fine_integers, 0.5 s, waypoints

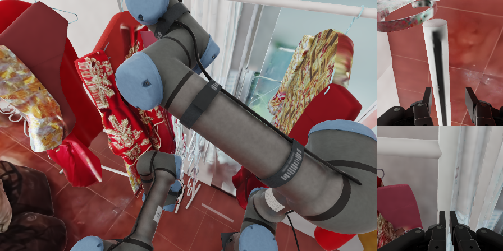R 556 -39 1760, 89 -17 -42, -19 -98 0, 7. L 502 108 582, 33 31 -89, -89 41 -19, 43. Camera -79 -40 1960, 68 -4 -74, -5 -100 1
55632,-3945,176021,25546,-2383,16264,702,50155,10793,58212,-14901,22267,1015,4318

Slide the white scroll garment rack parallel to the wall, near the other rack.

55160,-3419,173521,25000,-3624,15919,5277,47213,11953,58712,-14961,18791,-2279,5261
